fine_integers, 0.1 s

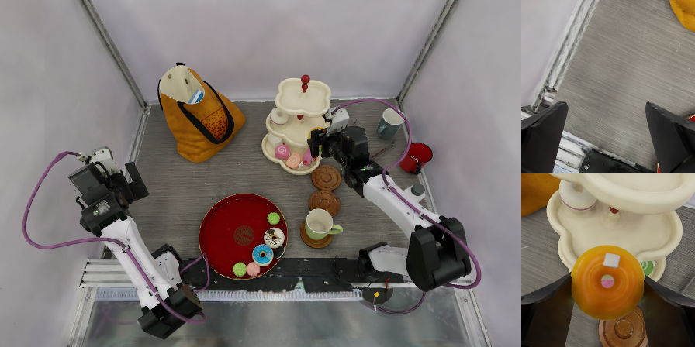R 376 -160 219, 88 38 -29, 40 -92 0, 61. L 179 416 245, 69 33 -64, 42 -91 0, 84. Camera -185 -6 963, 50 4 -86, 1 -100 -4
37635,-15987,21928,-22952,-4799,-17108,6132,17889,41619,24512,-26263,-5799,-12239,8366

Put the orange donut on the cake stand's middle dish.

40761,-15102,21501,-22322,-5327,-17243,5440,17888,41616,24506,-26266,-5799,-12237,8356
